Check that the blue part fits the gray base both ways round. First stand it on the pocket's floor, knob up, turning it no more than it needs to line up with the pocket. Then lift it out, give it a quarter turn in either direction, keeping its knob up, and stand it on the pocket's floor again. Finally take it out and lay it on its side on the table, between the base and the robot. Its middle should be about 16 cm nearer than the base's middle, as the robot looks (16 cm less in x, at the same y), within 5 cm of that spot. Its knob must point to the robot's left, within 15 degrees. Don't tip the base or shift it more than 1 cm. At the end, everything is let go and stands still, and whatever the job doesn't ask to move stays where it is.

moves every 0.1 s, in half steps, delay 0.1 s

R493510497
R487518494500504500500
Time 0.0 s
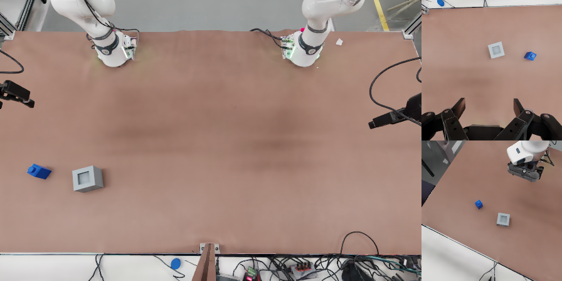C570 R359643330501600503400501499087e362597444

R470542488500506500500
R453562483500510500500
R456558486500510500500
R451564486500512500500
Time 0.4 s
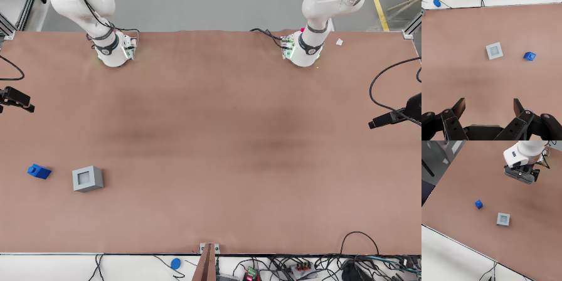C570 R356647328501600503400501500087e361597443

R449566486497512501500
R446572484497514501500
R458556492497510501500
R456558491500512500500
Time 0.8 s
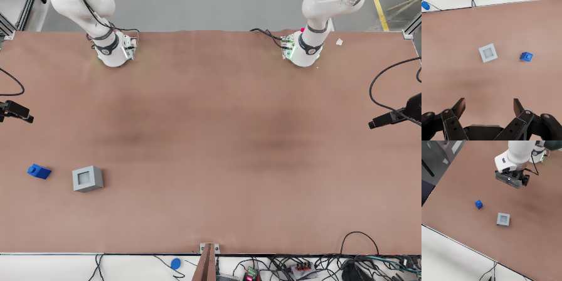C570 R349657325501600503400501505087e360598442

R455560488497512501500
R448568485497514501500
R458554490498512499500
R457558489500512500500
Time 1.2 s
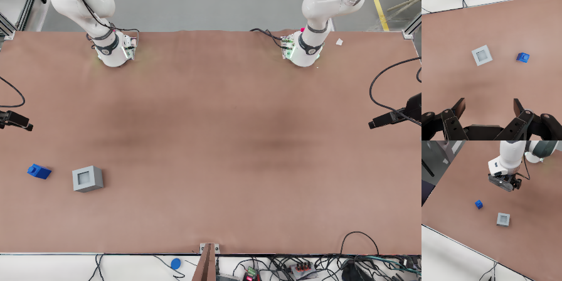C570 R343666323500600502401500510087e359598440

R456562486498514499500
R449570481498516499500
R460556486498514499500
R458558485498514499500
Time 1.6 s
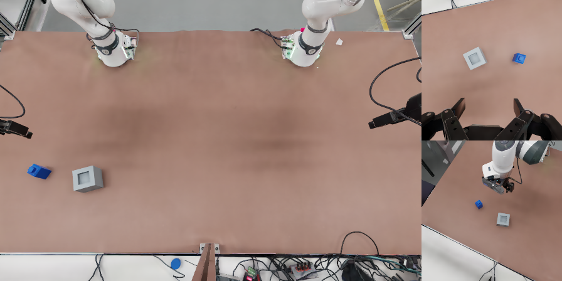C570 R335677321500600502401500516087e357600436

R459560483498514499500
R453568483498516499500
R462554487498512499500
R460558486499514497500
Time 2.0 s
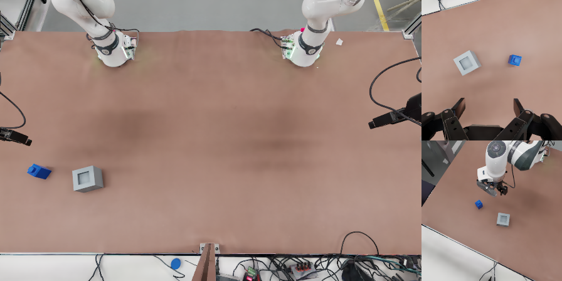C570 R328686318499600502402499521087e355602432

R457560483497514497500
R452568480497516497500
R464554483497514497500
R464558483497514497500
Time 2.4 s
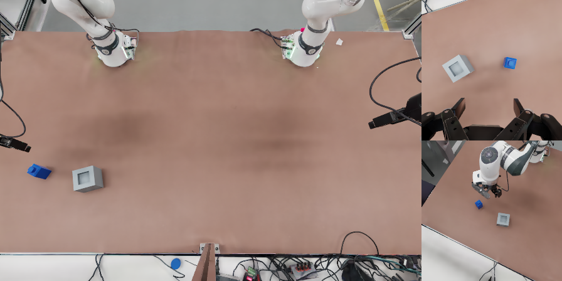C570 R321695316498600502403498526087e353605428

R463560479495514496500
R456566476495516496500
R465550480497514497500
R461554480497514497500
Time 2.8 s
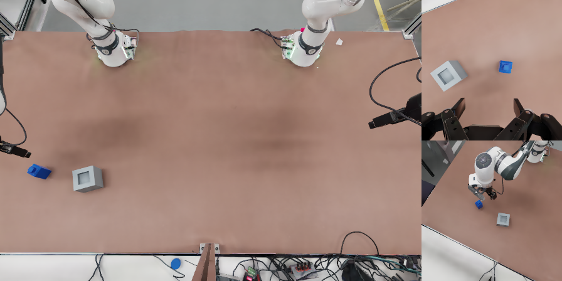C570 R315703314498600502405498530087e352607424

R459556475497516497500
R453564468495516496500
R462550472495514496500
R461556469497512497500
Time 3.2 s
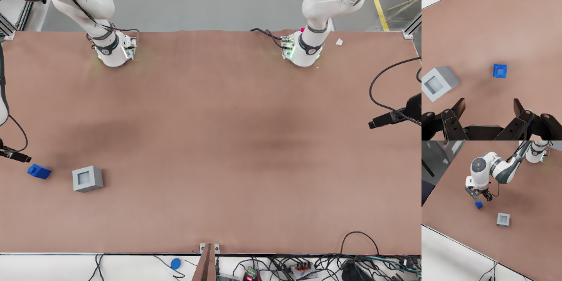C570 R308714313498600501407498536087e349612419

R461560469497512497500
R461564469497512497500
R467552472497512497500
R472548474497510497500
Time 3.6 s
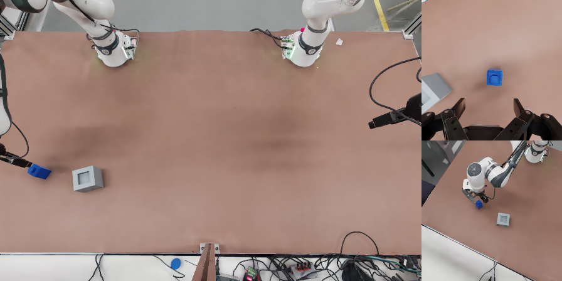C570 R303724310498600502408498539087e346616414

R479540475495508496500
R482534476495508496500
R485530480497506497500
R487524481497506497500
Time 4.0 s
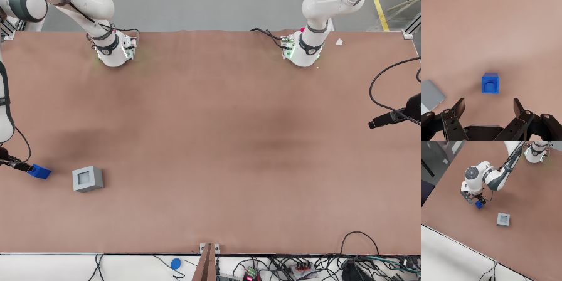C570 R300731309498600502409498542087e345621411

R489518482497504497500
R490516482495504496500
R492516483495504496500
R491516485495504496500
